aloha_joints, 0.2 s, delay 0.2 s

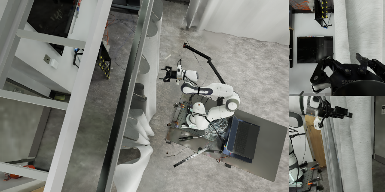R joints 29 -58 -58 -154 -1 174 -48, 489 -212 487, 92 18 -36, -19 98 1, 88. Camera 394 425 2316, 8 -21 -97, -93 -37 0
[0.511, -1.020, -1.015, -2.684, -0.014, 3.032, -0.845, 1.00]

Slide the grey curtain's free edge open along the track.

[0.619, -0.903, -1.039, -2.618, 0.015, 3.103, -0.822, 1.00]
